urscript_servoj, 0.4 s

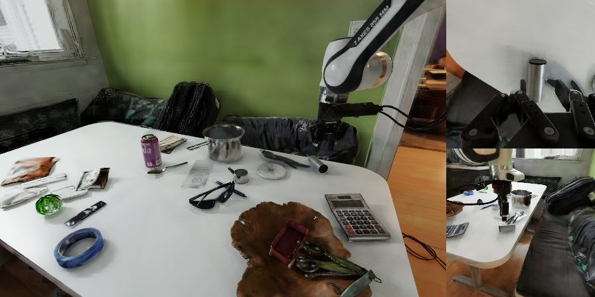R joints -17 26 3 -120 -2 147 17, 565 -140 84, -1 0 -100, 51 86 -1, 48. Camera 240 562 433, 71 -56 -43, -63 -78 -3
servoj([-0.2953, 0.4586, 0.0545, -2.0959, -0.0269, 2.5727, 0.2963])
rq_move(117)

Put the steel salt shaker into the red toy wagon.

servoj([-0.2952, 0.4698, 0.0503, -2.0795, -0.0182, 2.5731, 0.2982])
